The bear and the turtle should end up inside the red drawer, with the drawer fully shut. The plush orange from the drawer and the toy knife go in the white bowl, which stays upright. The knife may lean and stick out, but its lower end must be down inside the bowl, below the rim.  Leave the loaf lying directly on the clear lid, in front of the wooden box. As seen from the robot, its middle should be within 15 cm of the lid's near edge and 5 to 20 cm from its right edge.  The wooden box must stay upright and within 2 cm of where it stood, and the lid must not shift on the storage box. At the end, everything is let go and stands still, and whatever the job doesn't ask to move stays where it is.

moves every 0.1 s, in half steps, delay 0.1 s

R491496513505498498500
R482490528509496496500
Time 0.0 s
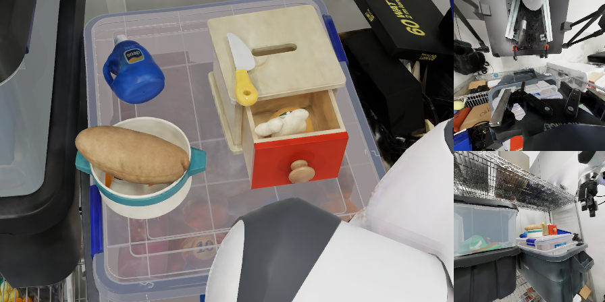C552 R515667309472596501404472492088e509591192

R458480563521490488500
R439470593530484484500
R424462613537480479500
R419458622540480477500
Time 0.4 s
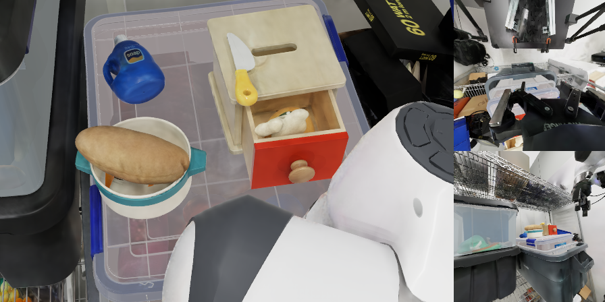C552 R509665317476597509404477484088e509591192

R423458627540480477495
R429458629539480476495
R431458630541480475494
R430458632541480475500
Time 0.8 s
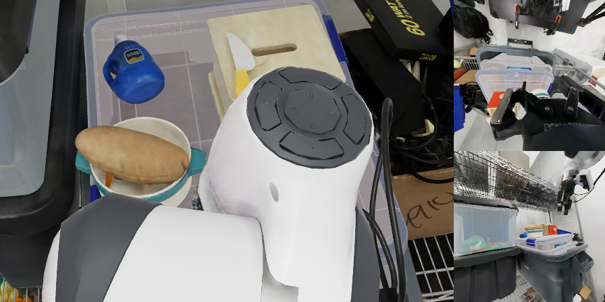C552 R496659334483595527405492471083e507590196

R433460624538482476500
R439462618534482478500
R454468593527488481500
R469474573520490486500
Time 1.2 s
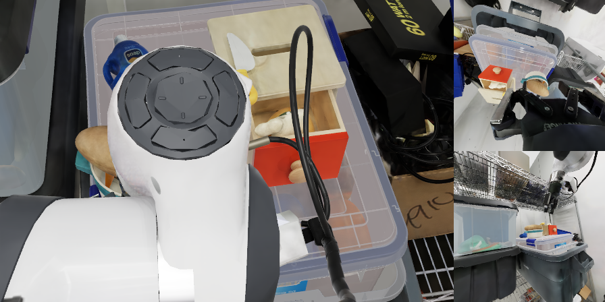C552 R486654350489590543408508461082e505589203

R485482549514496492500
R494484531508498494500
R500488520506500495500
R500488515505500496500
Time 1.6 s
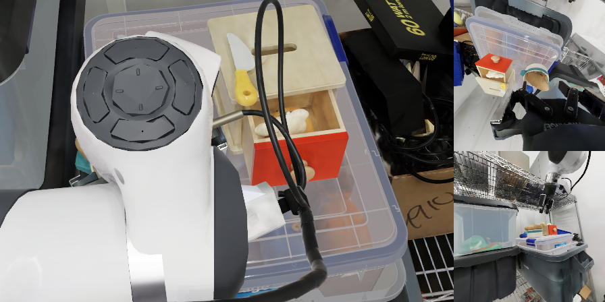C552 R483653355491588547410513459082e504589207

R500490515505500496500
R499490513
R499492512
R500496509
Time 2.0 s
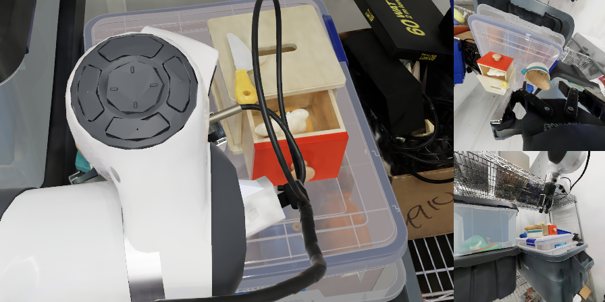C552 R483651356492587549410515458082e504589207

R501498506
hold
hold
hold
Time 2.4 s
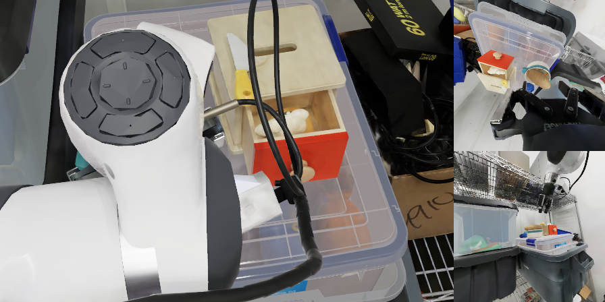C552 R482651358493587549410516459082e503589208

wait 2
R497506508498486496500
R493512519497474493500
R485528544495442485500
R477542565491414480500
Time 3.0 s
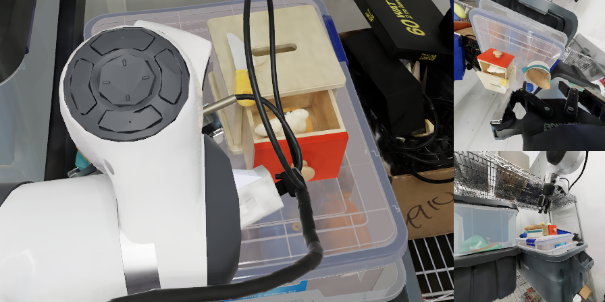C552 R482652359492587549413518454082e503589210

R468552580487396477500
R467556587484390474500
R464558580486408480500
R461558570490428487500
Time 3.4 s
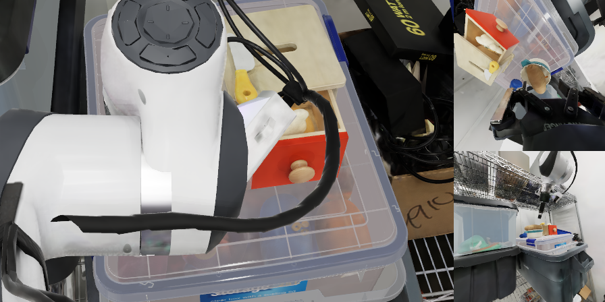C552 R480659368484591539446525420082e501590224

R463564554493454494500
R465566540495472498500
R469556525496484502500
R473542519498488505500
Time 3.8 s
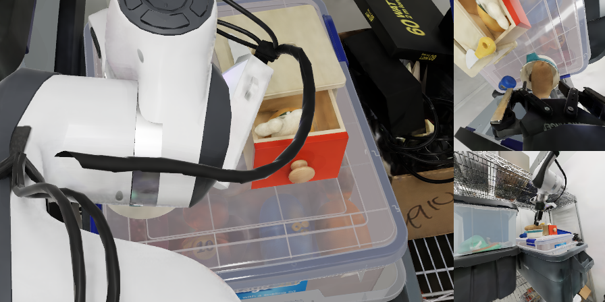C552 R476670377483593532465525410082e497593237

R480522514501492506460
R486506508502492505460
R488494503502494505460
R487490501502494505460
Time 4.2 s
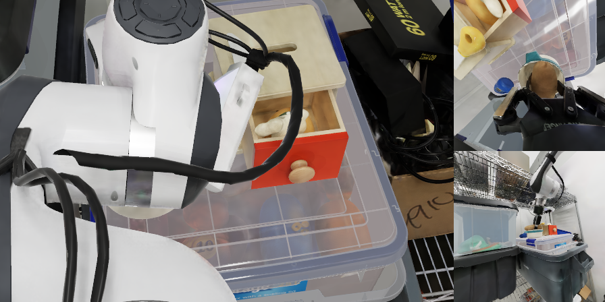C552 R475675379483594531467524409064e496595241

R489492500502494505460
R488494499501494506460
R490496498502494505460
R495496498502496504460
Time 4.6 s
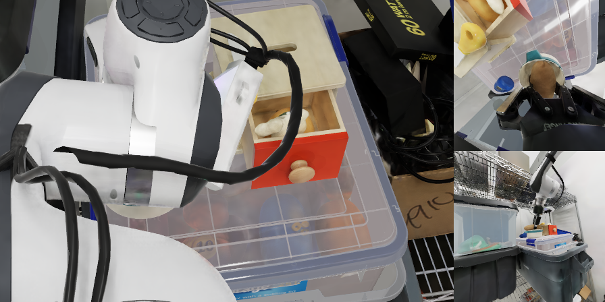C552 R474675379481593531467524408053e496595241

R497498497
hold
hold
hold
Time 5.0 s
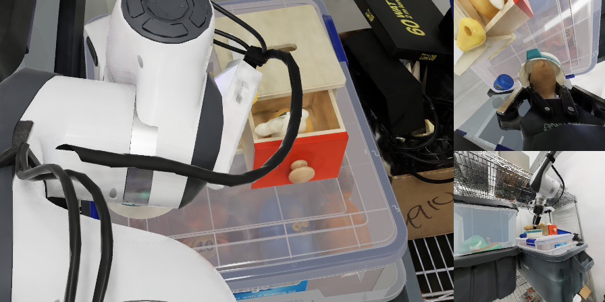C552 R473674379479593531469524408053e496595241

hold
hold
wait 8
R501480497
R500462496
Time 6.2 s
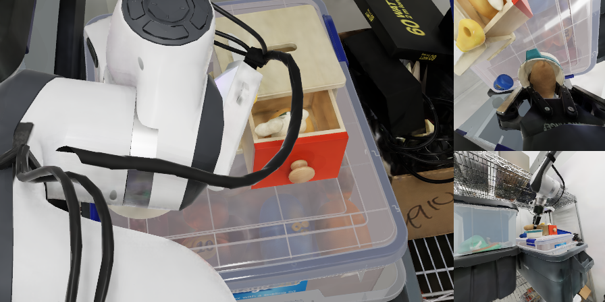C552 R474674379479593531468524408053e496594240

R522440477500492500490
R545426458497486499490
R580444429495476498490
R604464409495468498490
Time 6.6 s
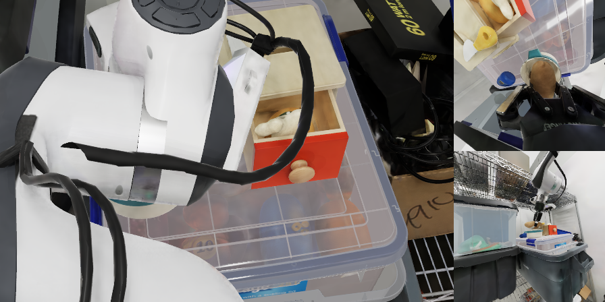C552 R477667377478592532472526408053e498593237

R619488400496462500490
R624502396496460500490
R627512412496464500490
R630516428496466502490
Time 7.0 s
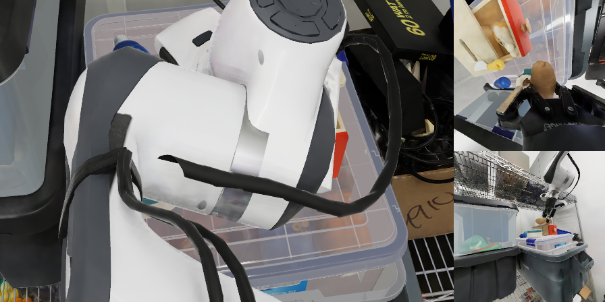C552 R495664365474592528488526404053e503590228

R633520460496472502490
R636524485496476502490
R639528505496480500490
R640530522494482501490
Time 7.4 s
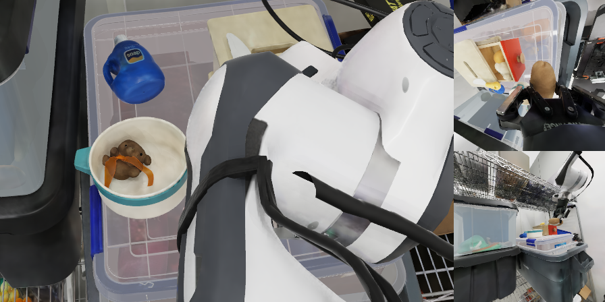C552 R516667357470592525501527404053e507590225

R629544534493482499490
R620556538493484499490
R579572534492488497490
R544580529493492499490
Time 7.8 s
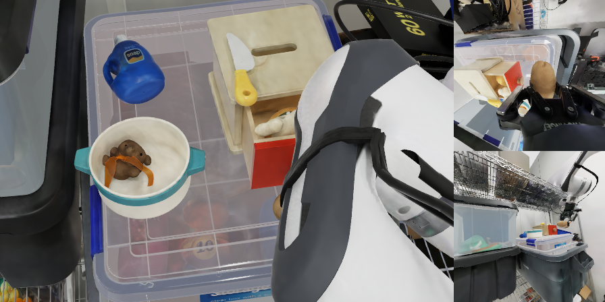C552 R535673358468592523507527404053e509592233

R515568524493494499490
R505552522496496500490
R507528521497496499523
R506512519499498498522
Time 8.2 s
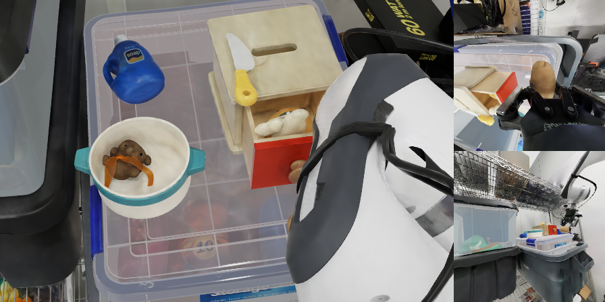C552 R538684359467592520509524403053e509594240

R507504516499498498523
R507500516501500497515
R507500516499500498505
R507500516
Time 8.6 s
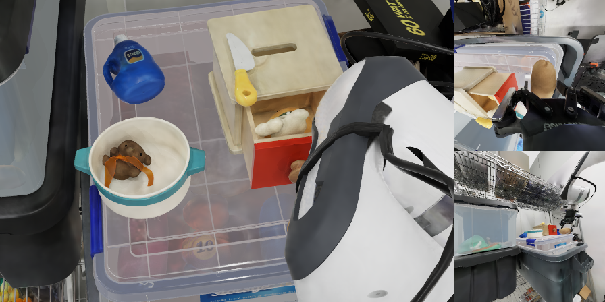C552 R538684359468593520510524403075e509595241

R505502515
R505504511
R503504507
hold
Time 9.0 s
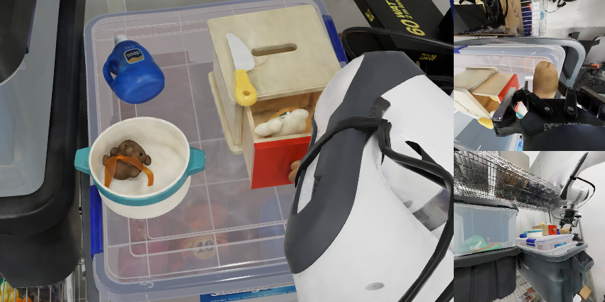C552 R539684361468593520510524403075e509595242

hold
R497498497
R495496494
R495496494
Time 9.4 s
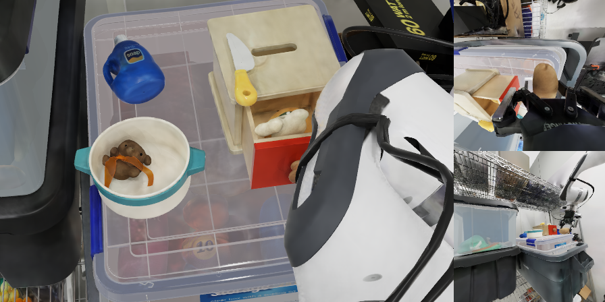C552 R539685362469593520510524403075e509596243

R496496495
R498496495
R498498496
R498498496
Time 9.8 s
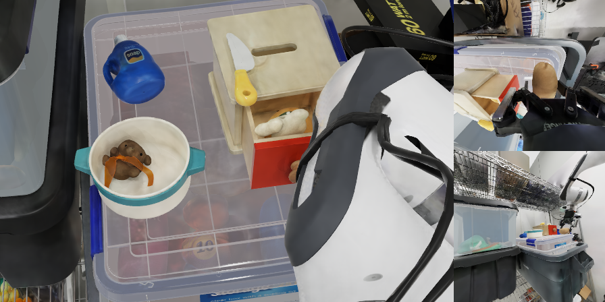C552 R539685362468593519510523403075e509596243

R498498496
R494480496
R491462495
R476424491
R462392489500504500500
R423410484495522494500
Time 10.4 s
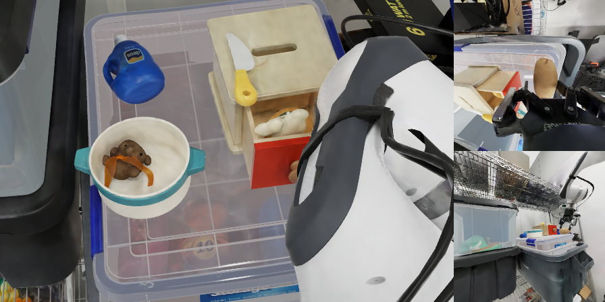C552 R537679362467592519510524403075e509595241

R391442483489538485500
R362482481485548482500
R350510484486554480500
R353524496489556481500
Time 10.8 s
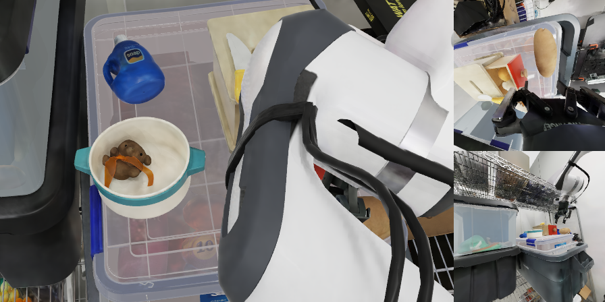C552 R521668361473594519494518402075e506592234

R360526506489558481500
R374524533492558493500
R383520557495558502500
R396520585495558509493
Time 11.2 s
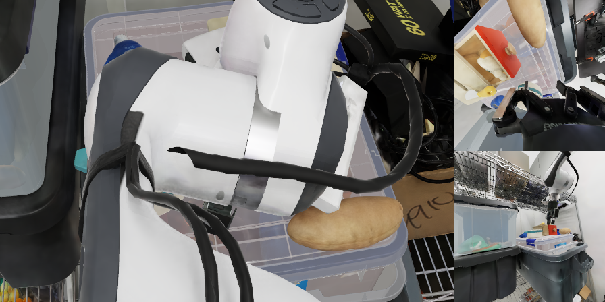C552 R497670362482597517467510406075e502591232

R403520605496556511493
R404520618497552512492
R405520620497548512500
R424518600498538510500
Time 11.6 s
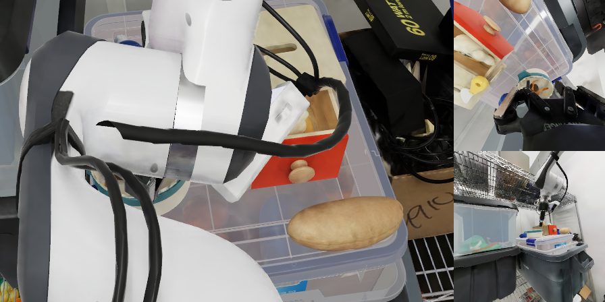C552 R482672372480596518443503418066e498594240

R444514580499528507500
R470510555502518504500
R485504535503510501500
R493502523502506499500
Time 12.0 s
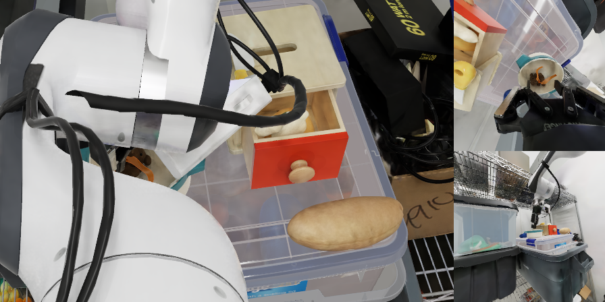C552 R474674381478596519432499426065e495598249

R494502516
R495504513
R495506513
R496506511
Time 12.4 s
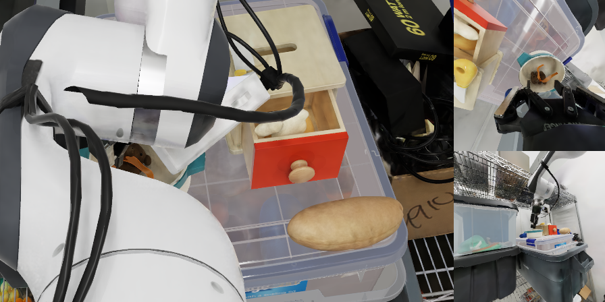C552 R474673382478596519431499427065e494599250

R496506511
R499502507
R502500504
R503498503
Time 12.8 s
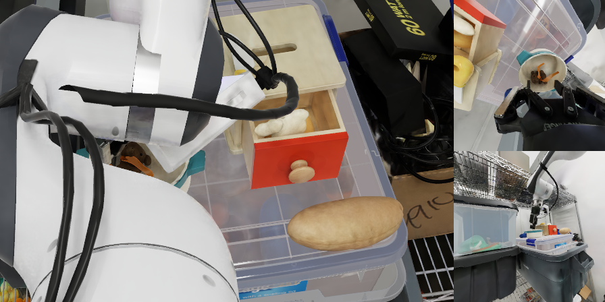C552 R473674383479596519431499428065e494600251

R504498500
hold
hold
hold
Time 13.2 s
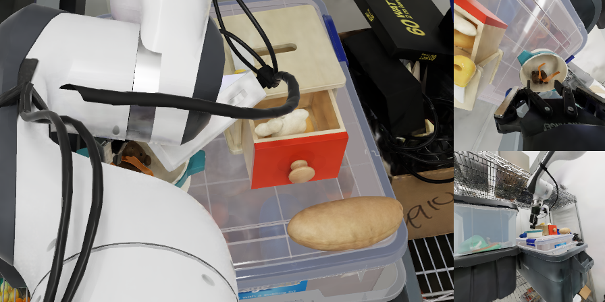C552 R473674384479596520431500428065e493600251

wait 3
R496514500500506500491
R492528501500514500491
R489544505500514500491
R487554506499512498500
R491560509499508498500
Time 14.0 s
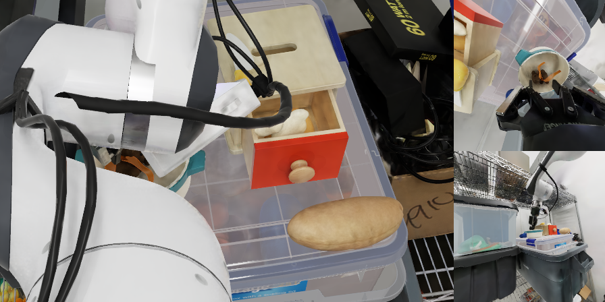C552 R472677384479595521427500432055e493600252

R492560510
R493552510
R494544507
R495528504
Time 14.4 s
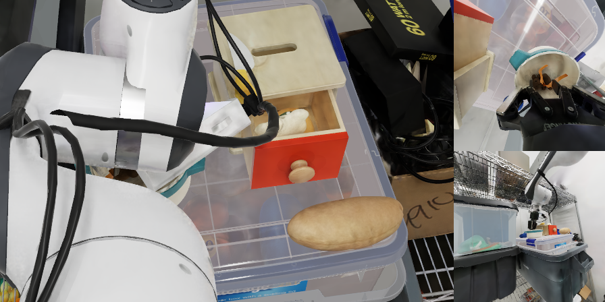C552 R470685386481596522426500433054e491602254

R496516502
R496506500501500502460
R496502500499500503460
R495502498499500503460
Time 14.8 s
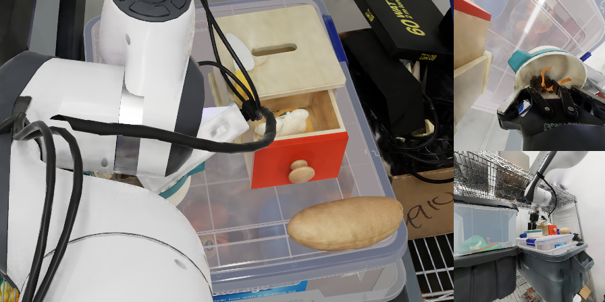C552 R470687387481596522425501433047e491602255

R495504498499500503460
R497504497499500503460
R497502497499500503460
hold
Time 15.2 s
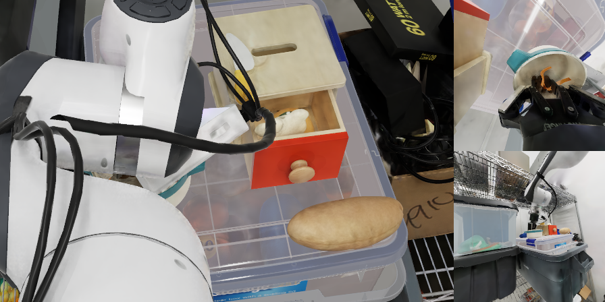C552 R470687386481596522425500434044e491602255

hold
hold
hold
hold
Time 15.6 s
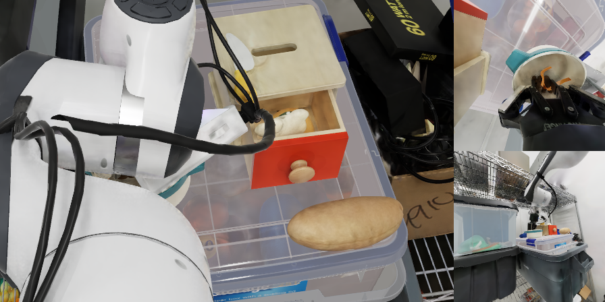C552 R470688386480596522425500434044e491602255

hold
R505486496
R507470492
R512450488506500499490
R517434484513500501490
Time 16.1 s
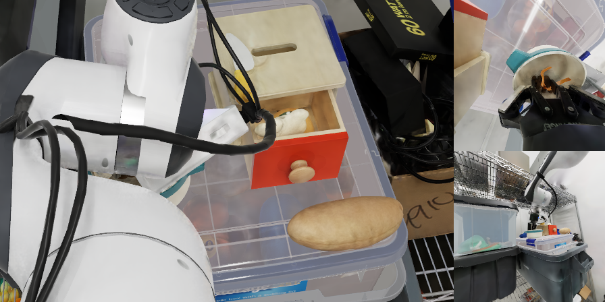C552 R470687386480595522425500434044e491602254

R519426478524498500490
R523428472532498499490
R539422450525498497490
R551414429518496496490
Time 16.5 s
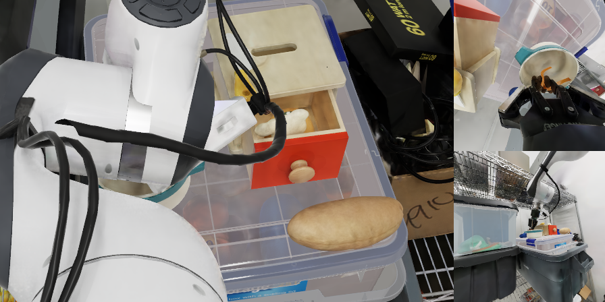C552 R472677387479592533424506435044e494598248

R576430400501524497490
R600448382488552499490
R615478367476578500490
R618498357470590502490
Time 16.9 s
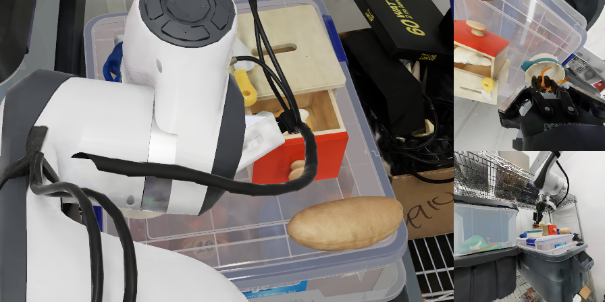C552 R481668377483591537415506447044e498592235

R593536381475574503490
R572568406480554500490
R544594438488530499490
R530606464494516496490
